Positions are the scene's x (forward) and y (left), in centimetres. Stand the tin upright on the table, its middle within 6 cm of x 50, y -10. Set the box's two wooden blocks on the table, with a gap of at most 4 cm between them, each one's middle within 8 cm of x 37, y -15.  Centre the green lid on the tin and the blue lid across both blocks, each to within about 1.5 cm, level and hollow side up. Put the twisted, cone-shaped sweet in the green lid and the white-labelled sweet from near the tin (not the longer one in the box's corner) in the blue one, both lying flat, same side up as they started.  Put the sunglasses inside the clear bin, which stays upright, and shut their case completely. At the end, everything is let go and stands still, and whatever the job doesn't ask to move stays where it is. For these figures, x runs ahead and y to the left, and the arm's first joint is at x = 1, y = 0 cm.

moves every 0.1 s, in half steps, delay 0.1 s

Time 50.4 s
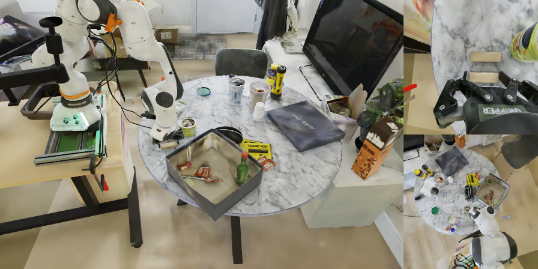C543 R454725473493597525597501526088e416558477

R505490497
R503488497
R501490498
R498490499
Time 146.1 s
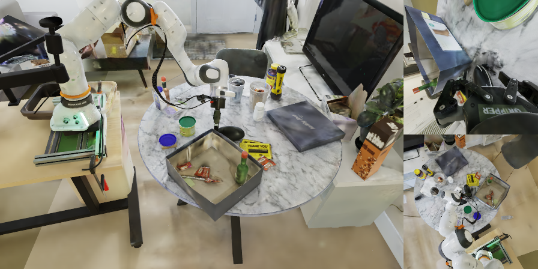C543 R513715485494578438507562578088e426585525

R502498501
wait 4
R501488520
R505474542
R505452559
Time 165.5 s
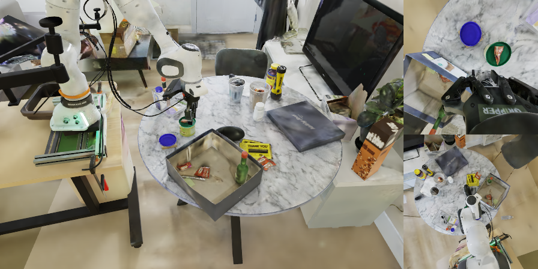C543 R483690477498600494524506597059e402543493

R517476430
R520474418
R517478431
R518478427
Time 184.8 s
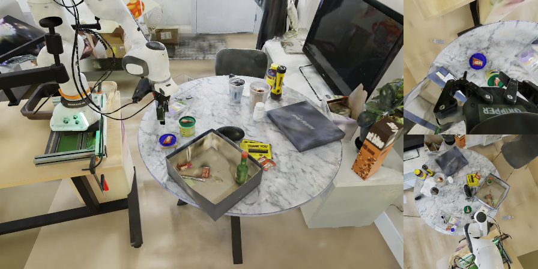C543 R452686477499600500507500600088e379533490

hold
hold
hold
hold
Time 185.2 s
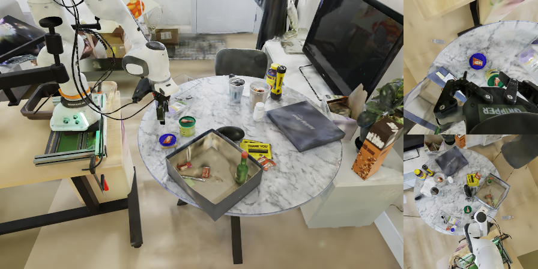C543 R452686477499600500507500600088e379533490

hold
hold
hold
hold
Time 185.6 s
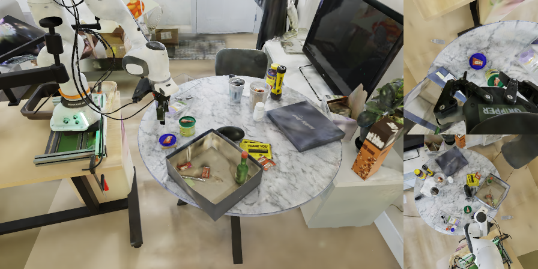C543 R452686477499600500507500600088e379533490

done
